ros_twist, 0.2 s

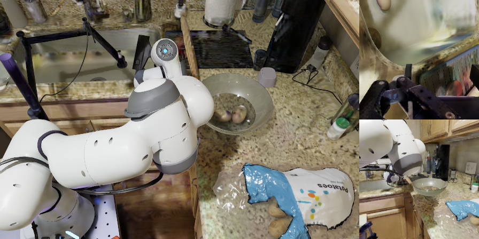R 426 559 70, 5 71 -70, 41 63 66, 79. Camera 251 -358 863, 17 57 -80, 96 -29 0

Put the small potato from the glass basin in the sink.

twist: {linear: {x: 0.041, y: -0.095, z: 0.041}, angular: {x: -0.14, y: -0.05, z: 0.00}}
gripper: {position: 0.079}
